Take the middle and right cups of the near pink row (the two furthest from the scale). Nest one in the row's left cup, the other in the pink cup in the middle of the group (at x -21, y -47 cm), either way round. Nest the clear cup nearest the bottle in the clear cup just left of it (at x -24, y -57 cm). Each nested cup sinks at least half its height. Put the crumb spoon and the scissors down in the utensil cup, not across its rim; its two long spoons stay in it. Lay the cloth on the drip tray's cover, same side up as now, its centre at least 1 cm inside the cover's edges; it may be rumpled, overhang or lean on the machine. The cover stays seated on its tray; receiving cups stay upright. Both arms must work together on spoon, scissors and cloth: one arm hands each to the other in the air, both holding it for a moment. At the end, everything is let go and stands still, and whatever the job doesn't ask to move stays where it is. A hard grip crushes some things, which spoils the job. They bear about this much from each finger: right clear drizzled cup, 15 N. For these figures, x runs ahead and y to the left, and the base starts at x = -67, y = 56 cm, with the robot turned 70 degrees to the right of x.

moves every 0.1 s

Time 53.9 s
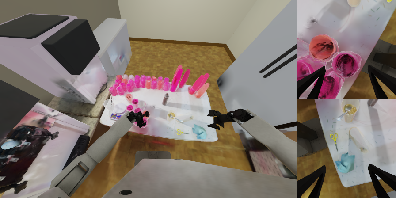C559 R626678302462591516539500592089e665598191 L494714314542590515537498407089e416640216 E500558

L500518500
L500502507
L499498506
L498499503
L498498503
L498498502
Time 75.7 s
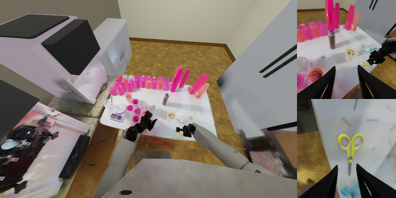C559 R597742290501600500517500598039e636633205 L517665305566545561572485432045e448644169 E500558

L500499500500500500495
L500498500500500500495
L500499500500500500495
L500499500500500500495
L500499500500500500495
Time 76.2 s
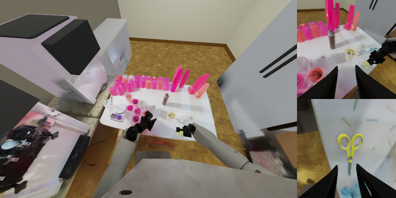C559 R597742290501600500517500598039e636633205 L517665305566545561572485432035e448644169 E500558

L500499500500500500495
L500499500500500500495
L500499500500500500495
hold
hold
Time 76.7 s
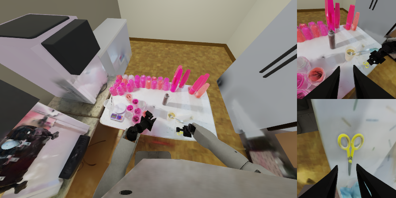C559 R597742290501600500517500598039e636633205 L517665305566545561572485432027e448644169 E500558

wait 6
R500501501
R501504502
R501506502
R501506502
R501506501
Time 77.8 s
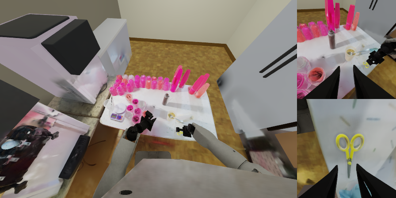C559 R598745291501600500517500598039e635634206 L517665305566545561572485432027e448644169 E500558

R501506502
R501506502
R501504502
R500504502499500501500
R501505502
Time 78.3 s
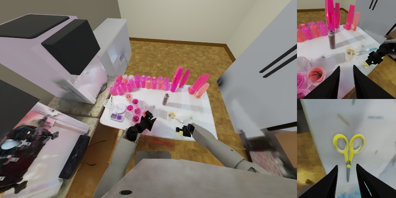C559 R599748291501600500517500599039e633635207 L517665305566545561572485432027e448644169 E500558

R501506502
R500506501
R499505501
R499504500
R499503501
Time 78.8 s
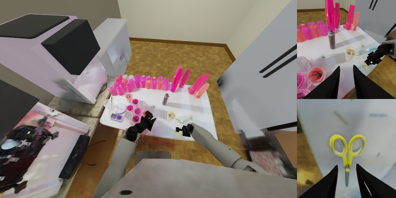C559 R599751292500600499517501599039e631636208 L517665305566545561572485432027e448644169 E500558

R500503501
R499503500
R499503500
R499504500
R500500500
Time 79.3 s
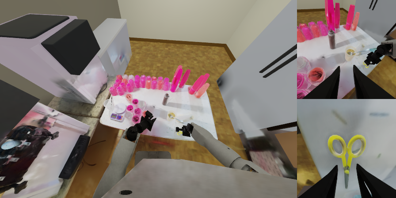C559 R599752292500600498517502598039e630637209 L517665305566545561572485432027e448644169 E500558

hold
hold
hold
R501499500500500500461
R500499500500500500461
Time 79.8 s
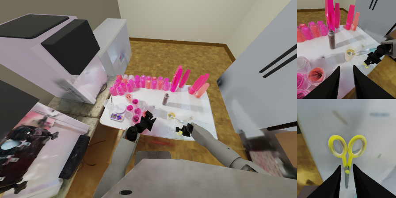C559 R599752292500600498517502599020e630636209 L517665305566545561572485432027e448644169 E500558

R501499500500500500475
R500499500500500500486
R500499500500500500486
R501499499500500500486
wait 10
R501491499
R502482498
R503461497
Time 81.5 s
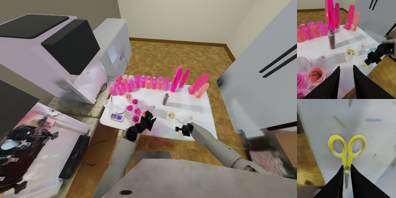C559 R597748293500600499516501599015e633635208 L517665305566545561572485432027e448644169 E500558

R507446493
R509437493500501500490
R507435493500501501490
R494443495502502507490
R483451497504503511490
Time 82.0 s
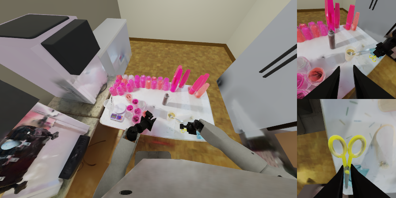C559 R598719293496600504519497598015e646625202 L517665305566545561572485432027e448644169 E500558

R468465502508505517490
R455474502509506521490
R447480503510506524490
R444481503510506526490
R443480505511507526490
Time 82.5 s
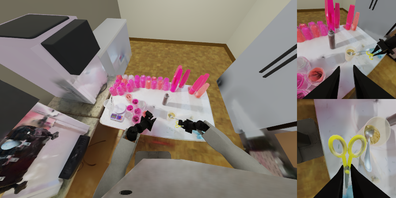C559 R578707300463589527532485594015e640628190 L517665305566545561572485432027e448644169 E500558

R446479508511507525490
R445478508512507526490
R446477510512507526490
R448477510512507526490
R447477511512507526490
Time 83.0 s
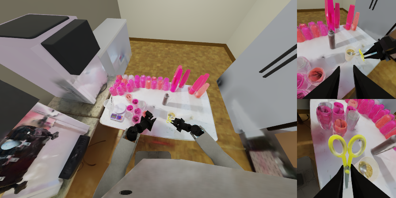C559 R553696307436557551549479584015e622637180 L517665305566545561572485432027e448644169 E500558

R450478513511507525490
R450477513511507525490
R456478512511506523490
R460481510509505521490
R472487508506504514490
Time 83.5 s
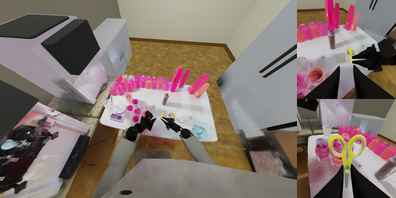C559 R532687313428521566564484575015e603645177 L517665305566545561572485432027e448644169 E500558

R483489508504503509490
R493492504502501505490
R500495503
R501497501
R501497501
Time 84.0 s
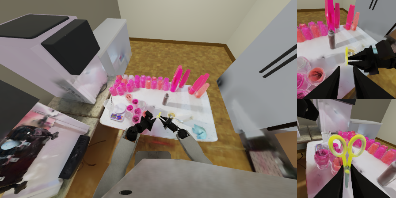C559 R529686314428515568566486573015e598646177 L517665305566545561572485432027e448644169 E500558

R502497501
R501497501
R501497501
R500498500
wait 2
L505502504
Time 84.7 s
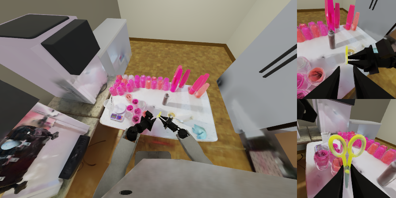C559 R529685315428514568567486573015e598646177 L517665305566545561572485432027e448644169 E500558

L509506507
L517514516
L524518522
L525516523
L521511522
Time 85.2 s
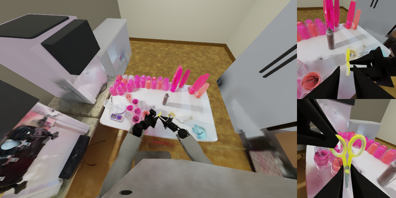C559 R529685315428514568567486573015e598646177 L524672312566546560572485433027e453647176 E500558

L514506515
L510503510
L505500505
L503500502
L502500500500500500473
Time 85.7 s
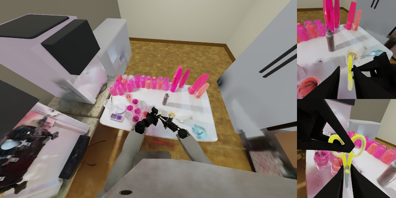C559 R529685315428514568567486573015e598646177 L528674316566545560572485432021e456649181 E500558

L502499500500500500473
L500499502501499501486
L499499501500500501494
L500499501500500501494
L500500500500500500494
L500499500
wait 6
R500498500
hold
hold
hold
hold
R500498501
hold
R500499500500500500522
R500499500500500500522
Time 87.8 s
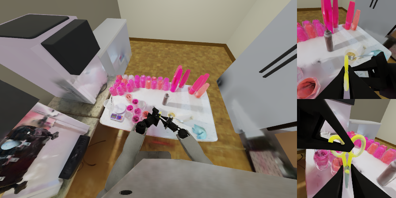C559 R529685315428514568567486573024e598646177 L529675316566545560572485432007e456649180 E500558

R500499500500500500519
L501497500
L501497500
L500497500
L501498500
L500498500
L500498500
R509497492
R518496484
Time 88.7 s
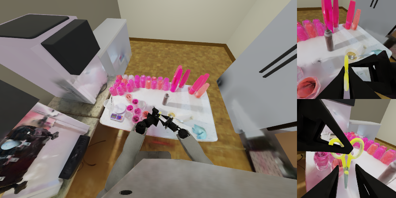C559 R531684314428513568567486573035e599645176 L529675316566545560572485432007e456649180 E500558

R531496474498503502500 L492499500
R537499466497506505500 L484498501
R529503473494513511507 L463498504
R518506482492518516507 L447498504
R510505490492521519500 L435501507500496502494
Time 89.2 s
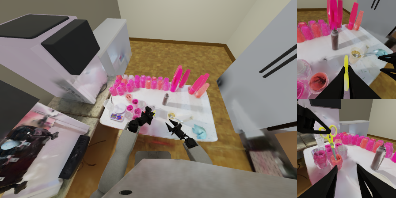C559 R545684304441509580580502559041e598640161 L513674319565545561573485433007e450648180 E500558

R508504493493521520500 L434501508500493503494
R513504494493522520500 L439501511499489502494
R515507493492522519500 L441501514498486502494
R514507492492522519500 L440502517498483502494
R512506492493522519500 L440502518498481502494
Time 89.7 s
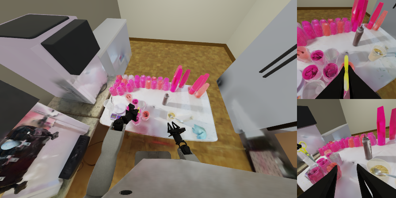C559 R551686302472503596590536525041e579638152 L480674327547548574587489452007e445647179 E500558

R514506493493523519500 L441503518498481502494
R513506493492522519500 L442505518497481502494
R507504495495513512500e492495494 L466503511498489501494e507502507
R502500497499505504500e519499499 L491499505500496500494e503500504
R503498499e533501502 L504498501e500499501
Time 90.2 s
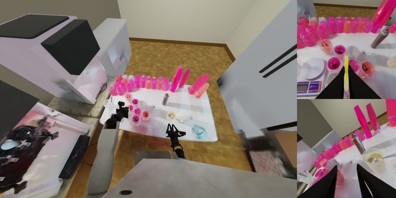C559 R554688299494507600584555501041e569636148 L461676333530552580595490471007e449648181 E500558

R510499502e529501504 L503499500e500499500
R508501500497508508500 L475500508499492501494
R504501499497508508500e501498500 L475500507499492501494e505501506
R501499498498506505500e511499501 L487499505499496501494e503500504
R498498498e526500504 L501499501e500499502
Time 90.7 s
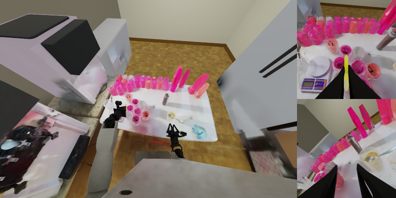C559 R555689299501510599579561493041e575636148 L454676335523552582597491478007e450649182 E500558

R507500500e531500506 L503499500e500499500
R506498502e530501508 Le500499500
R508501499498508507500 L475500509499492501494
R508502498497509507500e504499501 L475500509499492501494e505501508
R501500498498505504500e513499503 L486499506500495500494e503500505
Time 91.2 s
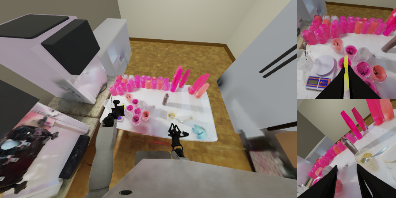C559 R558689299508512599575564486041e581637150 L448676338517553583599492485007e452649184 E500558

R496499498e526499507 Le500499500
R504500499e532500509 L502500499e500498499
R506499501e532500511 Le500498499
R508502498497509507500 L475501507499492501494
R506502497497509508500e505499502 L475500507499492501494e505501508
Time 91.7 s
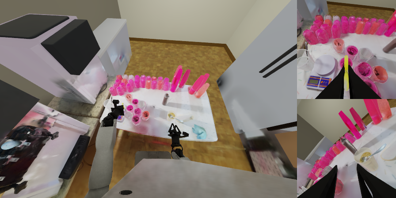C559 R561690299513514598572567481041e590637153 L445677338513554583599492489007e452650185 E500558

R501500497498505505500e513499506 L485500505500496501494e503500506
R496499497e526499510 L501497502e500499502
R504500499e531499513 L503499500e500499500
R505499501e531499515 Le500499500
R507501498497509507500 L474500509499492501494
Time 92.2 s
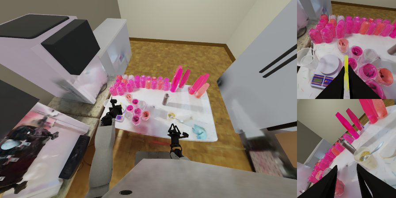C559 R560690298516516598568570478041e596638155 L442677340511554583599492492007e453650187 E500558

R507502497497509507500e507500505 L474500508499492501494e504501511
R502500497499505504500e514499508 L485498506500495501494e503501508
R495501496e525498513 L500496502e500499501
R509506498497508506500 L476500508499493501494
R511505500497508506500e510500509 L475500508499493501494e504501512
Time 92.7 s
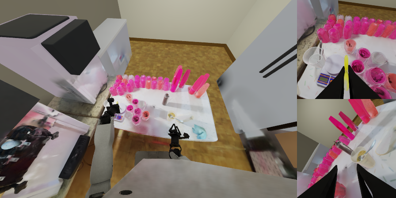C559 R563691298525520595559574469041e599638158 L432678343501555583600494502007e454651190 E500558

R502503498498504504500e515500511 L485499506500495501494e503500509
R496501497e525498515 L500496502e501499502
R509506497496508506500 L479500508499493500494
R516516503496512509500 L450501515498485502494
R512525506496511509500 L435500522498480503494
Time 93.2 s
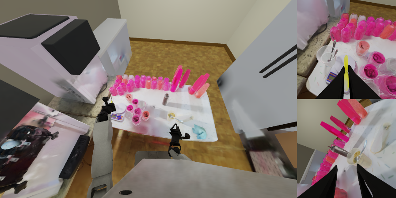C559 R566694298533526591547579461041e598640161 L418680347487557581598497518007e456652198 E500558

R505537512497505505500e466510507 L444496523500483502494
R508543516498503502500e462511510 L454497520500486502494
R507545515498502501500e463511513 L470500513499490501494
R501543512497501502500 L481501508499493500494
R499526509 L492500503
